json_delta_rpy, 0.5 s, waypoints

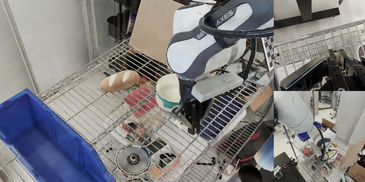R 539 34 43, -33 16 -93, 18 98 10, 15. Camera 293 483 718, 50 -46 -73, -68 -74 0

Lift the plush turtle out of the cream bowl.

{"arm": {"position": {"x": 16.3, "y": 2.7, "z": -21.6}, "rotation": {"roll": 0.7, "pitch": -1.8, "yaw": 2.3}, "grip": 0.00}}
